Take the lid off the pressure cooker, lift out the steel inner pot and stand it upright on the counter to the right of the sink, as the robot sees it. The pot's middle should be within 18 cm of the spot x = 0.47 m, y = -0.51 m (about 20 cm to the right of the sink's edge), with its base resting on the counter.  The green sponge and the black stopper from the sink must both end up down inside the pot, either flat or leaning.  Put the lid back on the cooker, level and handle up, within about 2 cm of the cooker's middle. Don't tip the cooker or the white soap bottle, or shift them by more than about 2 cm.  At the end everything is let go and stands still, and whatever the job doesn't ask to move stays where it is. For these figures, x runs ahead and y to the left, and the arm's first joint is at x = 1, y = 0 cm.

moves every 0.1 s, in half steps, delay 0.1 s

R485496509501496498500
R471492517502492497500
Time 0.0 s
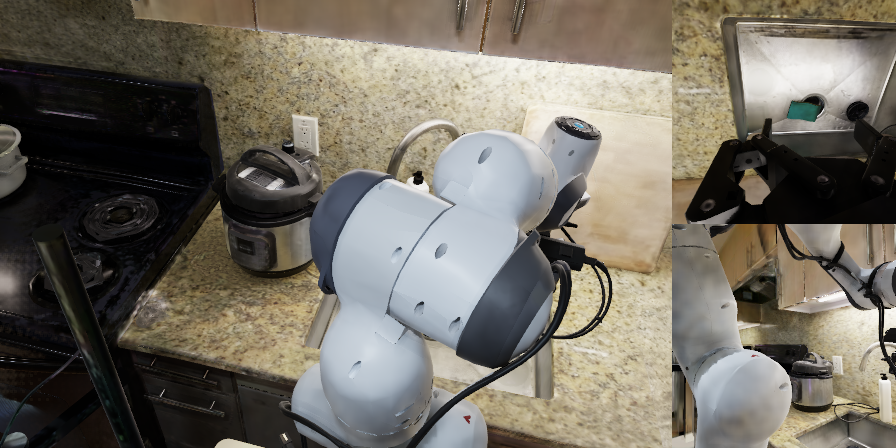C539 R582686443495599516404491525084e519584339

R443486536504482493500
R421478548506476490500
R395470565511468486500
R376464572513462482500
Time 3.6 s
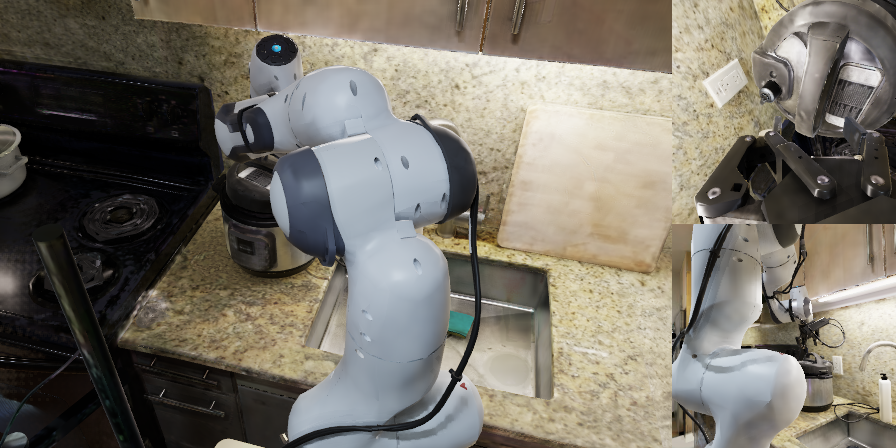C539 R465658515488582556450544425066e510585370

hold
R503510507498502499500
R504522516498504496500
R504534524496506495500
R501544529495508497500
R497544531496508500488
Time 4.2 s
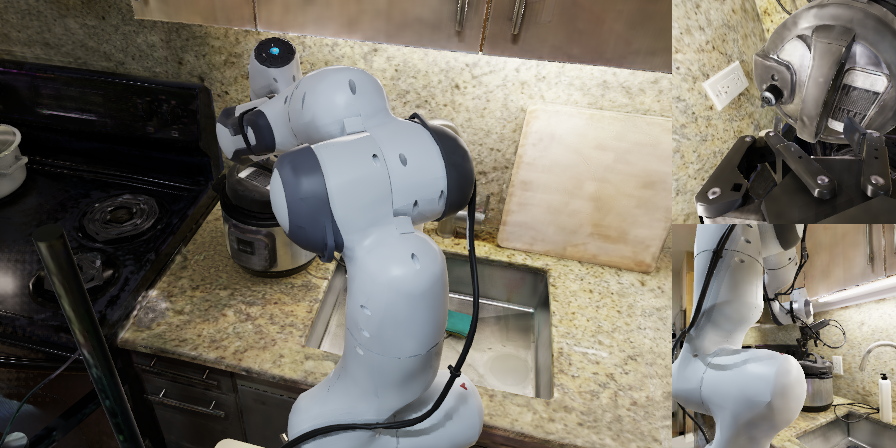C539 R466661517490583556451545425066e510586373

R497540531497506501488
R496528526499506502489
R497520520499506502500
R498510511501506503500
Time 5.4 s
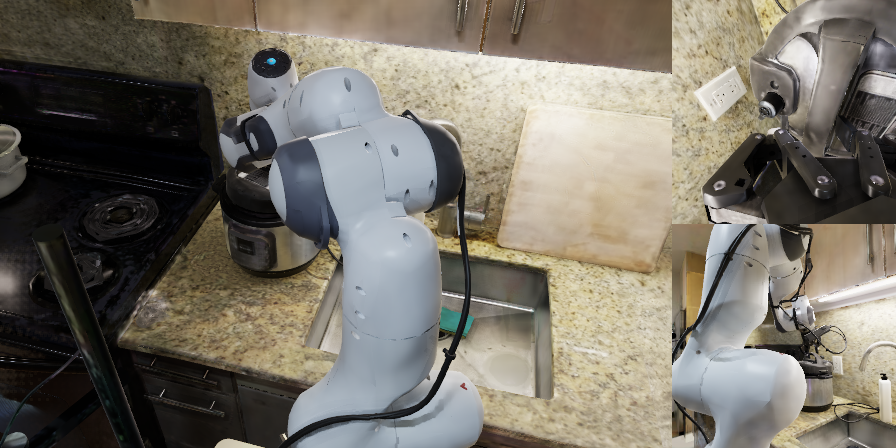C539 R465668522492583555449544426052e509588380

hold
hold
hold
R499500497500500500460
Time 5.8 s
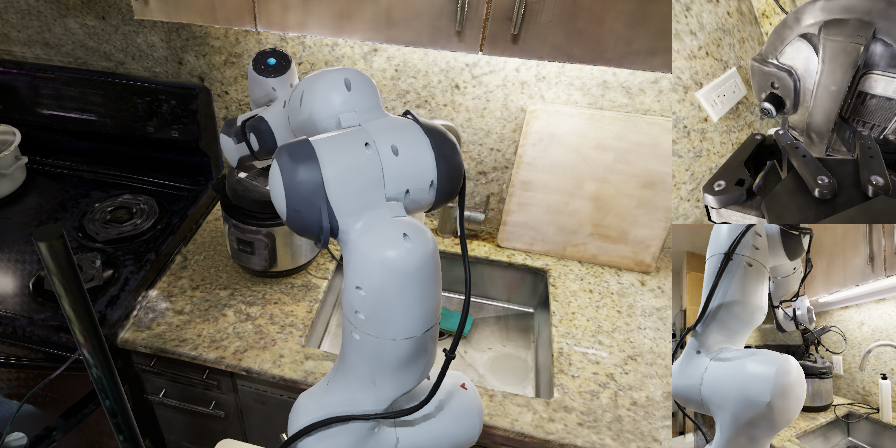C539 R465668522492583555449544426052e509588380

R499500497500500500460
R499500497500500500460
R499500497500500500461
R501500498500500500470
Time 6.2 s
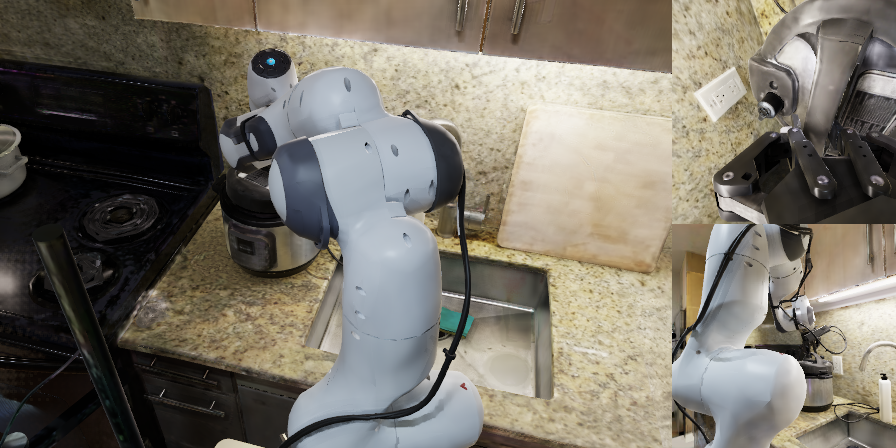C539 R465668522492583555449544426028e509588379

R504498500500500500474
R504498500500500500474
R504498500500500500474
R504498500
R504498500
R504498500
R504498500
R501488505500498500490
R498478511500496500490
R497466512
R495456516500494500490
R495444516500494500490
R496432514500494500490
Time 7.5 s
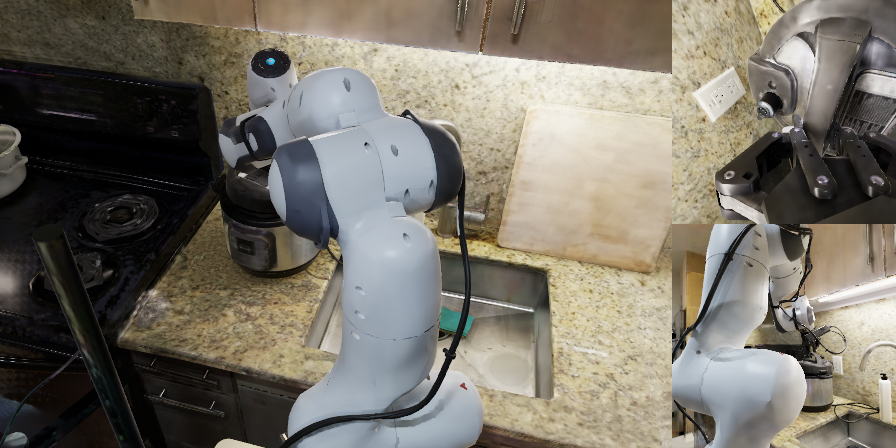C539 R465668522492584554449543426026e509588380

R495410511501494498490
R494390506503494499490
R491378480504496500490
R488382451
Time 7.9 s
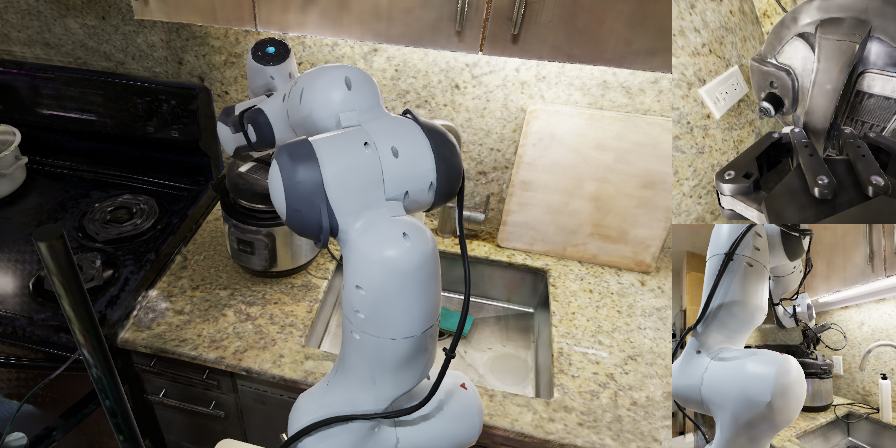C539 R466663523493584554449543425026e509588379

R482408400
R474430358
R471460321
R473480298
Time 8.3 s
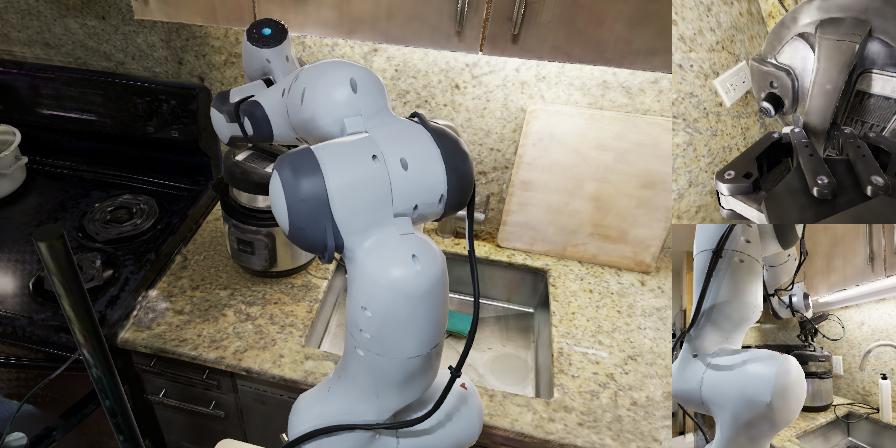C539 R465653515493583555450544426026e510585369

R479494288
R485502287
R489516292
R491526300505504503490
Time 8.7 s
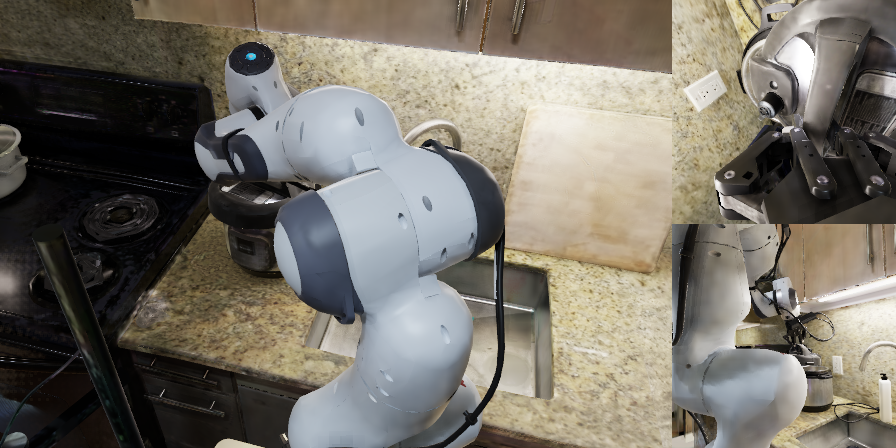C539 R462656488493585552452543424026e513583347

R494550321507504504490
R494570341509504505490
R498600377509502505490
R504638397502502504490
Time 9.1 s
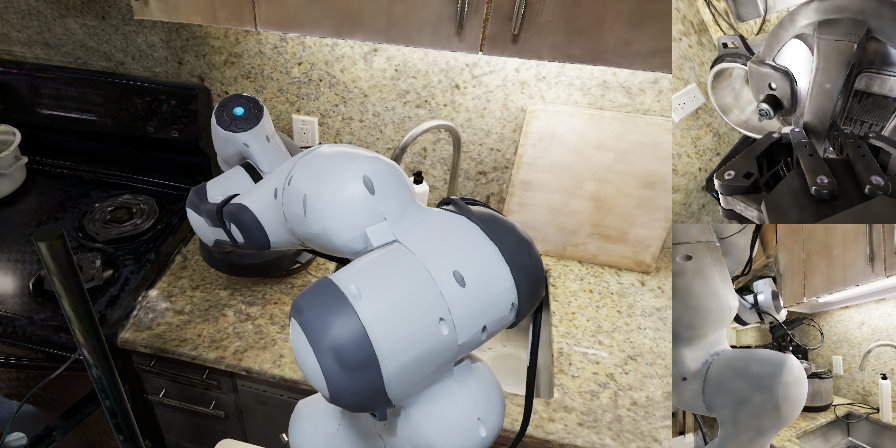C539 R460666464493584553451544425026e517586328

R505652442504502505490
R504644479506502506490
R502624513509502505490
R496610533508502502490
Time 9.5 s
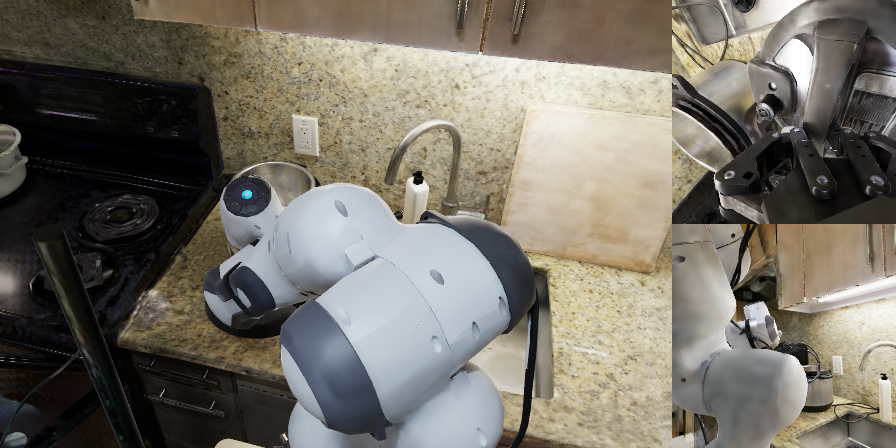C539 R463693452493585552450542424026e513587328

R490588536507502504490
R482570533504500505490
R478544529506500506490
R477524526507500504490
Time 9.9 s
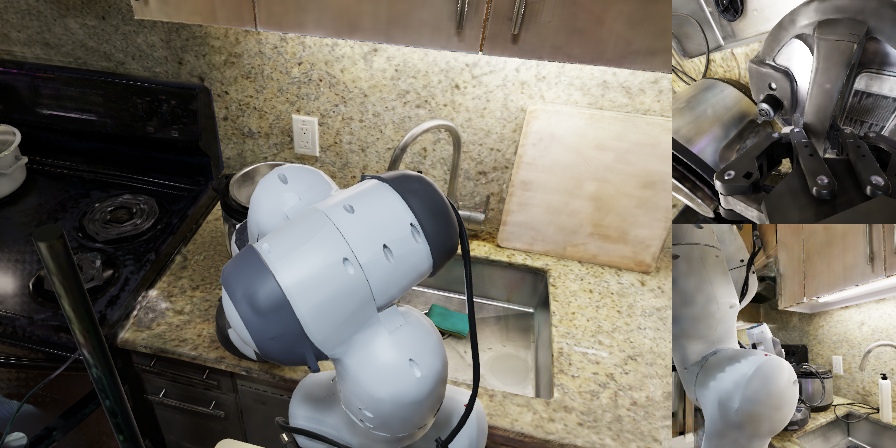C539 R465711453494585552449542425026e501585341

R476510528510500504490
R476502528510498504490
R477498526508498502490
R483500520506500501490
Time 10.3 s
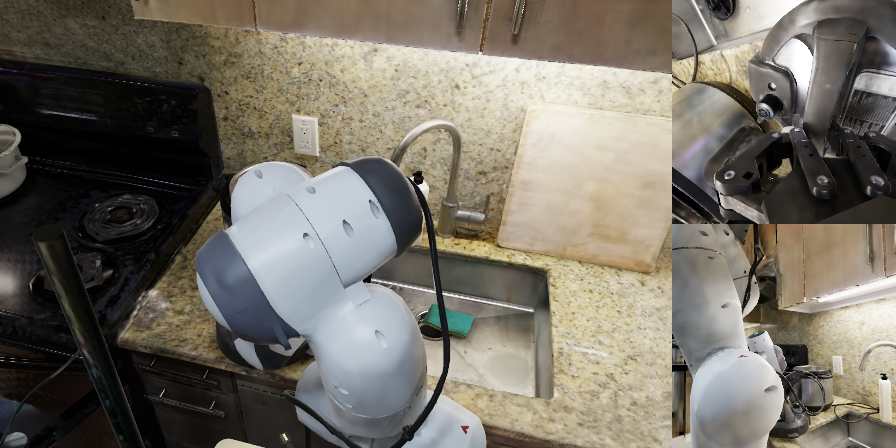C539 R464716454493585553449542425026e494586348

R483498516
R486496512
R488494509502502501536
R489494507502500501536
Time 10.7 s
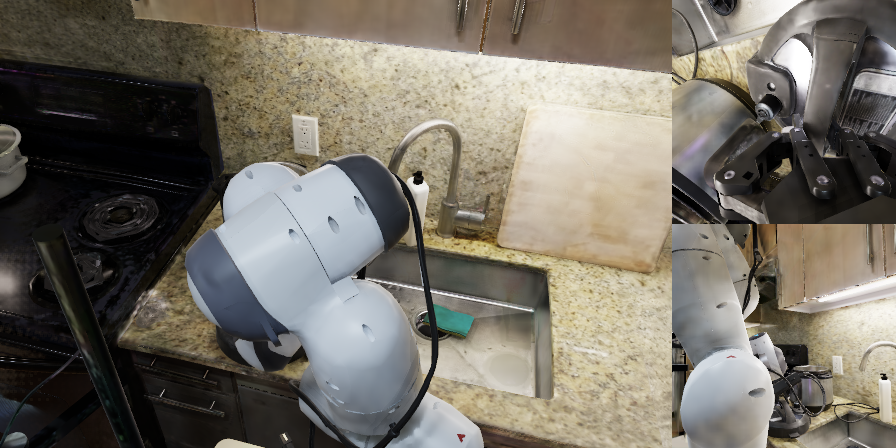C539 R464717456492584554449543425026e492587349

R489494507502500501536
R489496507502500501527
R491498504502500501518
R493498503500500500509
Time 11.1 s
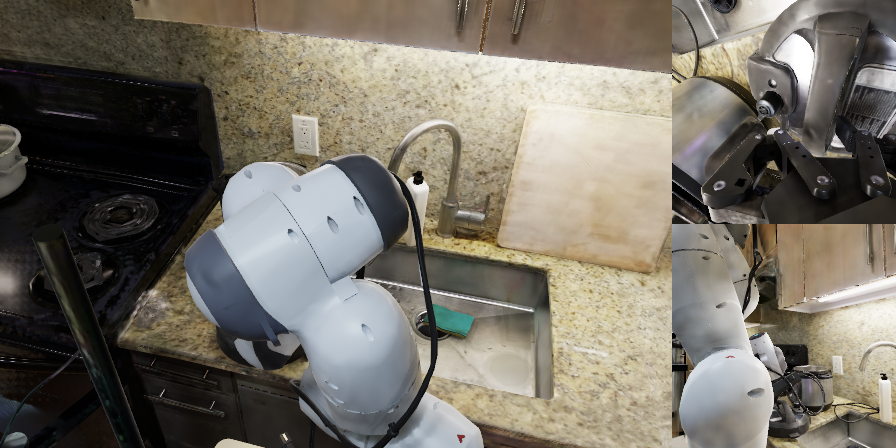C539 R463716456492583554449543426057e491587350

R497498501
hold
hold
hold
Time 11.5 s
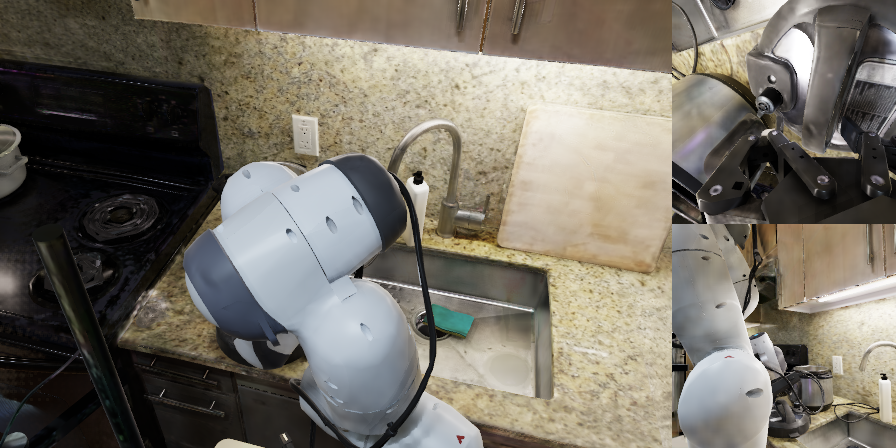C539 R462716457491583555449543426062e491587350

hold
hold
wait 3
R499502497
hold
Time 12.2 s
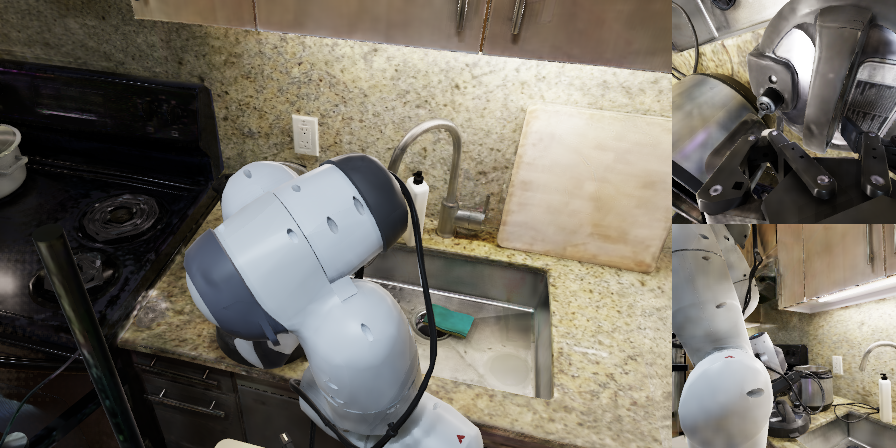C539 R462716457491583555449543426062e491587350

hold
hold
hold
R500484500
R501468498
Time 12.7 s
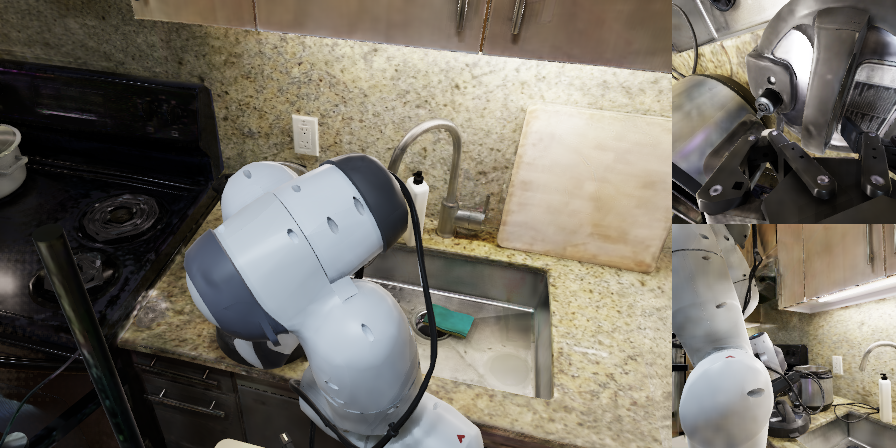C539 R462716456492584554449543426062e492586349

R496438500497498498500
R490416501493494496500
R477388514484482492500e627482460
R468366525471474489500e626486478
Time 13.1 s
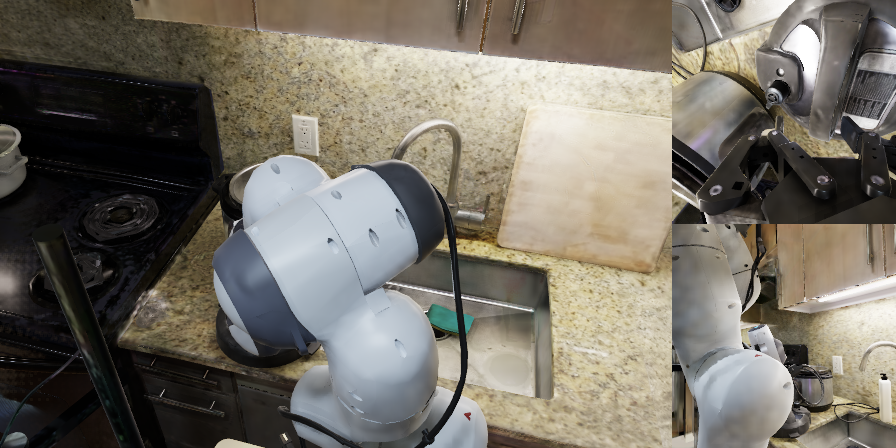C539 R462708457492585553449542425062e501585345

R464358548461466488500e600490517
R459356564452460487500e562492556
R465384591450458486495
R476424612453458485495
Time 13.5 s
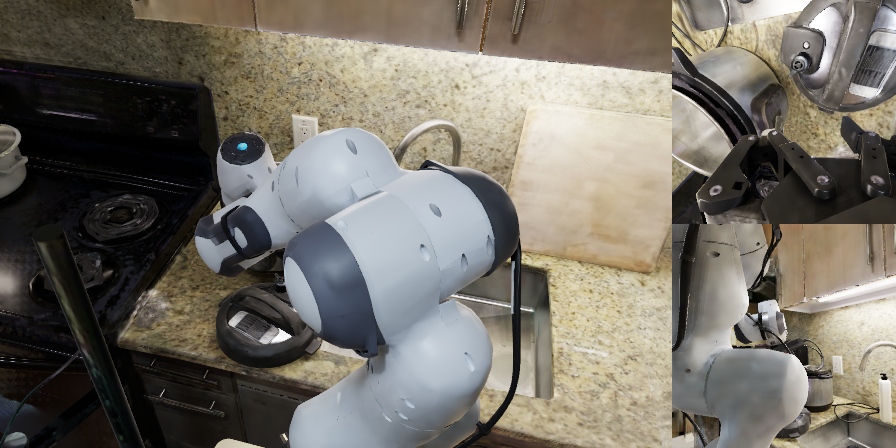C539 R459685464493592538461533414061e515583344

R486474630456462485495
R489510641458464484500
R489530629463468487500
R489536615469472490500
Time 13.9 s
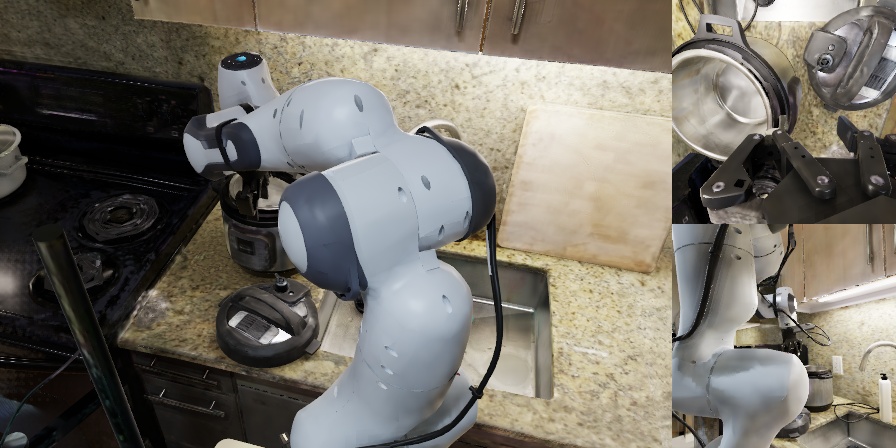C539 R461673480498598520477519404054e512583360

R489538583475478494500
R491534558482482498500
R489528533487486502500
R490524517491490504500
